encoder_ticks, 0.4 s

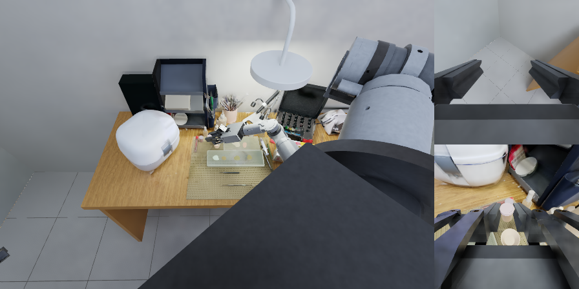R joints 94 -93 -42 -72 57 54 -80, 636 -452 69, 73 33 -59, 42 -91 1, 22. L joints 77 97 -98 -80 11 44 -17, 695 469 83, 73 -1 -68, 1 -100 2, 74. Torso joints 59. Base. Head -40 52. Camera 94 -39 873, 47 -40 -79, -65 -76 0
3119,994,1573,1226,2692,2668,1143,22,2929,3148,931,1133,2173,2552,1852,74,59,0,0,2048,1588,2639

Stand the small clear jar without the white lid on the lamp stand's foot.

3018,1011,1635,1176,2783,2711,1127,17,2929,3148,931,1133,2173,2552,1852,74,59,0,0,2049,1589,2640
